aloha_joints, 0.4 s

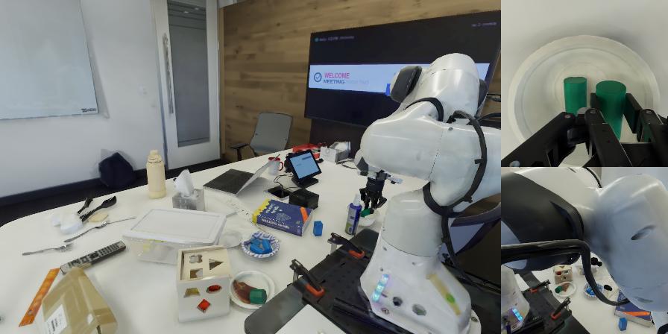R joints -76 57 12 -94 -19 148 -126, 288 -582 72, 0 2 -100, -95 31 0, 28. Camera -99 561 659, 68 -64 -34, -67 -74 3
[-1.325, 1.003, 0.215, -1.632, -0.333, 2.585, -2.193, 0.32]

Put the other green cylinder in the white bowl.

[-1.304, 1.076, 0.200, -1.560, -0.343, 2.601, -2.189, 0.00]
